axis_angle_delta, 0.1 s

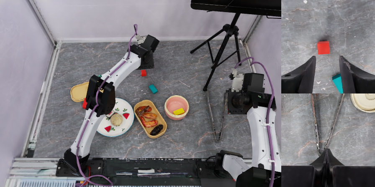R 216 -335 157, 47 0 -88, 0 -100 0, 0. L 502 23 78, 58 2 -81, 9 -100 3, 39. Camera -169 7 969, 49 3 -87, 1 -100 -3

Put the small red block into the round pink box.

right position: 0.0 0.0 0.0; rotation: -0.52 0.40 -0.76 0.1
left position: 0.5 0.8 -0.5; rotation: 0.71 -0.01 0.71 2.8; gripper: 4.0
